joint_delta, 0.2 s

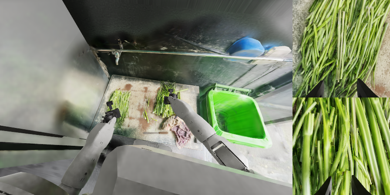R joints -20 -18 51 75 -74 -42 -48, 546 -40 86, 32 2 -95, 10 -99 1, 23. L joints -35 20 4 -112 54 35 -42, 323 386 150, 45 26 -85, 49 -87 0, 39. Torso joints -108. Base. Head 13 66. Camera 140 75 943, 42 10 -90, 22 -97 0

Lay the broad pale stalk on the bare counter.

R500528493505497497454501 L500500500500500500500501 B500500500 E500500
